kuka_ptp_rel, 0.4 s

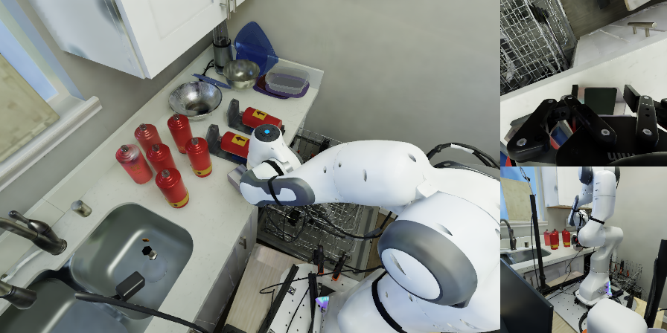R joints 63 -4 0 -143 0 146 -4, 438 -225 56, 9 -4 -99, 39 92 0, 66. Camera 249 197 878, 25 -50 -83, -89 -45 0

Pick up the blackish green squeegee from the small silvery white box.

PTP_REL {A1 0.00, A2 -0.02, A3 0.01, A4 0.07, A5 0.00, A6 -0.09, A7 0.01}
GRIP(66.1)
